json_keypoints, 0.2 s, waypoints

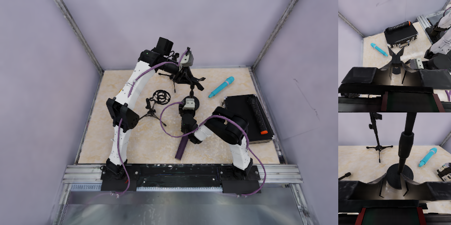R 379 -59 89, 100 -8 -3, -8 -100 3, 40. L 384 -66 298, -16 -91 -37, -97 22 -13, 26. Camera -109 18 862, 49 4 -87, 1 -100 -4
{"right": {"points": [259.5, -49.0, 91.8, 381.5, -29.0, 87.5, 376.6, -88.8, 89.6]}, "left": {"points": [403.6, 44.1, 342.4, 361.8, -60.4, 294.8, 406.4, -70.8, 300.7]}}

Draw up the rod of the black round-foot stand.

{"right": {"points": [257.1, -50.4, 90.2, 379.4, -32.6, 86.7, 373.6, -91.9, 87.5]}, "left": {"points": [401.8, 46.8, 318.4, 370.5, -57.0, 266.1, 390.2, -60.8, 265.7]}}
